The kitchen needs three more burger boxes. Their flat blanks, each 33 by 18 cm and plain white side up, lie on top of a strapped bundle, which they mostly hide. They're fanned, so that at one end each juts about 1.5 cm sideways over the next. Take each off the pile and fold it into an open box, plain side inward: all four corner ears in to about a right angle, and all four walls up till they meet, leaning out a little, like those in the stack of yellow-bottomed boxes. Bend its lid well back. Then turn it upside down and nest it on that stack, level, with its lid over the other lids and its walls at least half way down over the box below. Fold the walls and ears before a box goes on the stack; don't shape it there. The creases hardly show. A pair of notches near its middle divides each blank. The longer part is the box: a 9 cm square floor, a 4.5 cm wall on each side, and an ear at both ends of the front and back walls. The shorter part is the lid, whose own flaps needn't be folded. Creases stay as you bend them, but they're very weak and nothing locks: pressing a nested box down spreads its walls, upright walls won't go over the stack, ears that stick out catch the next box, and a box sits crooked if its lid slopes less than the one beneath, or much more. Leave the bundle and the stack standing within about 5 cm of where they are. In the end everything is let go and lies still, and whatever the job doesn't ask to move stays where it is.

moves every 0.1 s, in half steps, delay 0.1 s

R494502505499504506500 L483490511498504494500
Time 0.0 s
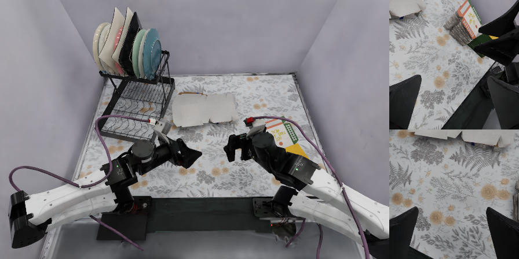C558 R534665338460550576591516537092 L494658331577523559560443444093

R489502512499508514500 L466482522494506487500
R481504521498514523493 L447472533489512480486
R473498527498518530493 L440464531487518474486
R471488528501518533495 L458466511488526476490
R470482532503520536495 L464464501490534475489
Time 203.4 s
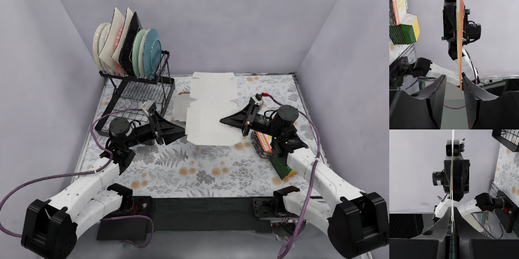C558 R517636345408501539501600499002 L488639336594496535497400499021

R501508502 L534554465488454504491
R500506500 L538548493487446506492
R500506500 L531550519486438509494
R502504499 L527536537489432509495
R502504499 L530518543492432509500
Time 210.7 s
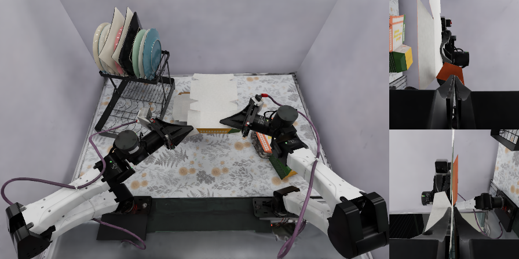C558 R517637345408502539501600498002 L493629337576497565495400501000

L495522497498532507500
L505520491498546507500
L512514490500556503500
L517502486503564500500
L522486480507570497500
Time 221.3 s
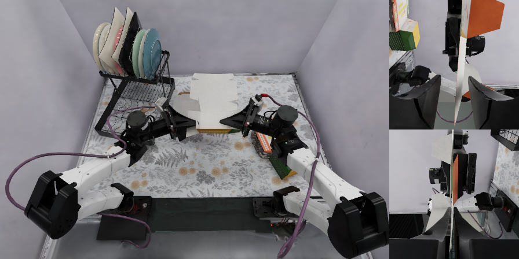C558 R517637345408502539501600498002 L499640344593500536498400505036

L527476514507496499500
L524476514507496499500
L521474514509496498494
L519474513509496498494
L517476512509496498489
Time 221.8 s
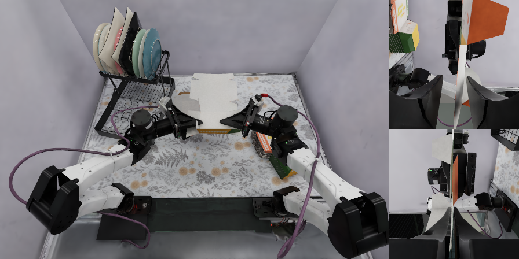C558 R517637345408502539501600498002 L502641345593501537499400506032

L514474511510498500489
L513474510510498500489
L512478508507498499489
L512482508507498499490
L511484507507498499492
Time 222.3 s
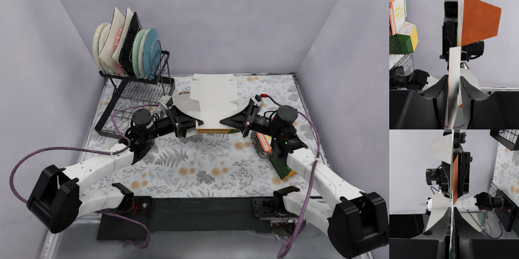C558 R517638345408502539501600498002 L503639345593500537498400505013

L509488505506498501494
L507492505504498502495
L503496503
hold
hold
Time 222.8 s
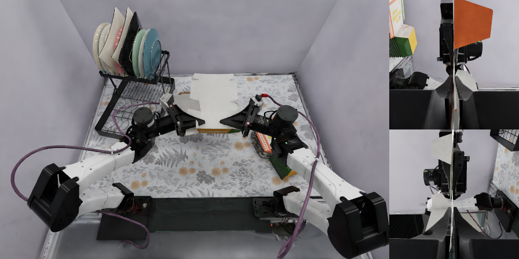C558 R518638345408502539501600498002 L504637346593499537498400502002

hold
hold
hold
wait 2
R500500500499500498540
R500500500500500500540
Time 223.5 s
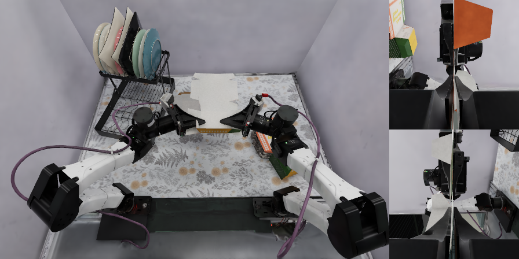C558 R518638345408502540501600499005 L505637346593499538498400502002

R500500500499500498534
R500500500500500500505 L497496500
L497494497
L497494497
L497496497
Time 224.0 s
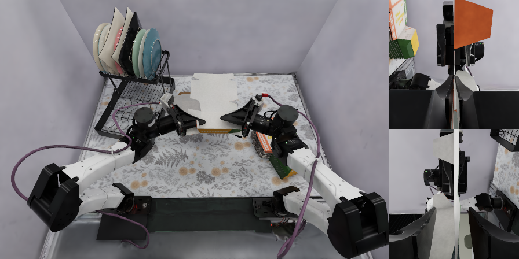C558 R518637345408502540501600499043 L505638346592500539499400502002

L499496498
R514506491 L500496497
R529514482 L500496497
R545518474500502497500 L493496503
R557528472497504497500 L485496507
R564532471495508497500 L474496516
R567538472492510496500 L466496522
R561538474490514498500 L466496522
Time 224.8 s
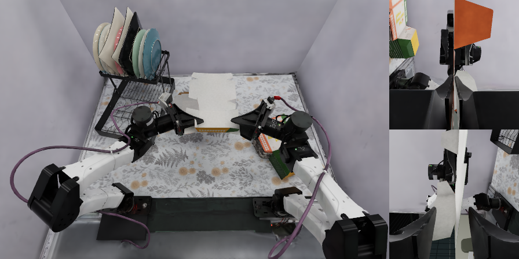C558 R527636342410499544501600503043 L502638348592500539499400502002

R550534475490516498500 L468496521
R527536470489520499500 L480498516502512499500
R514540466486524501500 L491500515502520499500
R503544459484534503500 L498502517500528500500
R499546460483544504500 L500502516503536500500
